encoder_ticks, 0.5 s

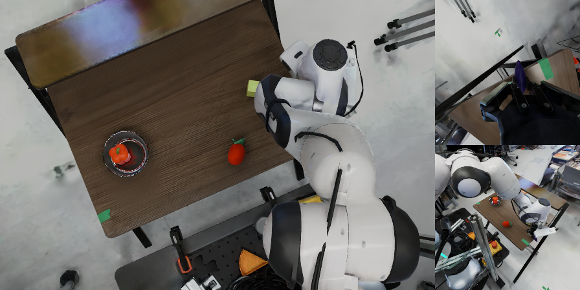R joints -25 47 -2 -103 4 150 -94, 566 -295 19, 0 1 -100, -90 44 0, 27. Camera 370 19 1317, 12 -5 -99, -37 -93 0
1765,2582,2020,881,2096,3757,976,27

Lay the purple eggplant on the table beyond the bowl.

1767,2506,2017,847,2093,3717,978,0
